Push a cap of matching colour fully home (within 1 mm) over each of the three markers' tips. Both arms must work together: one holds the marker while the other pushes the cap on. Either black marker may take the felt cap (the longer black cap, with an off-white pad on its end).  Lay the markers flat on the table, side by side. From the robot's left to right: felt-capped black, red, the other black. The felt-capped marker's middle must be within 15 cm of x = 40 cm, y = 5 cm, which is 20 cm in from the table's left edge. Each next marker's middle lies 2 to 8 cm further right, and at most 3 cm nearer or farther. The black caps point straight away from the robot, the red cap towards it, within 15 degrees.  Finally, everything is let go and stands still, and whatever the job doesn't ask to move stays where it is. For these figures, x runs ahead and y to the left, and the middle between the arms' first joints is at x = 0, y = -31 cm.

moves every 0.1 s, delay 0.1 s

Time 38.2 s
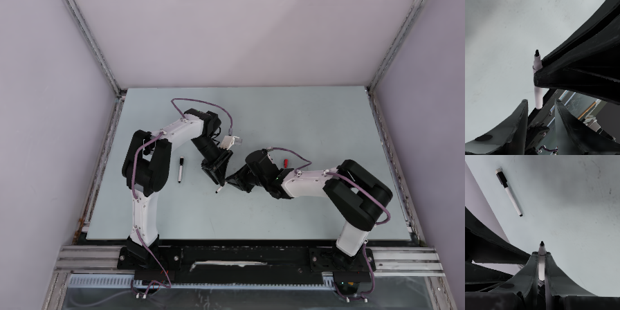C559 R488723362441565548550576458008 L484721355550577459559436451026

L500511491
L498508495
L499505496
L499504496
L499504496
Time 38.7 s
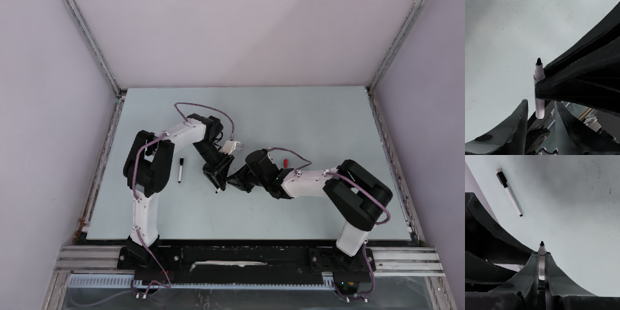C559 R488723362441565548550576458008 L484723354549577459559436451026

L498504495
L499503496498499501474
L499501498499499500474
L501499500500499500483
L500500501500499500493
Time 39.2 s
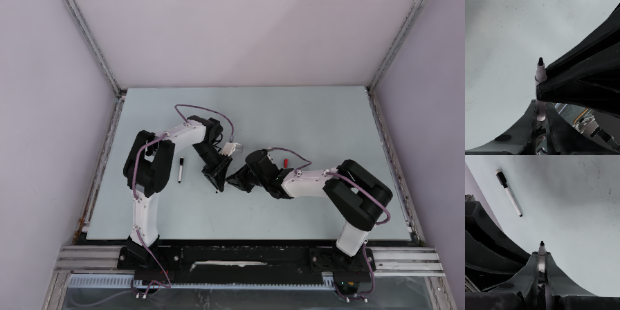C559 R488723362441565548550576458008 L484724353549576458559435452008

L500500501501499500493
L499499501501499500493
R500500499500499500519
R500499500500500501519 L499499501
R500499500500500501517 L499498501
L499498501
